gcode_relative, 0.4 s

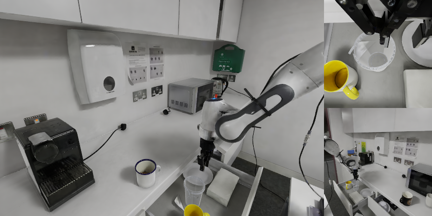R 520 116 15, -1 6 -100, -1 -100 -6, 43. Camera 299 702 547, 60 -72 -35, -77 -64 0

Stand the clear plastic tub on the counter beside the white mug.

G91 G1 X2.0 Y1.3 Z-12.6 A0.0 B0.0 C0.0 S42.6
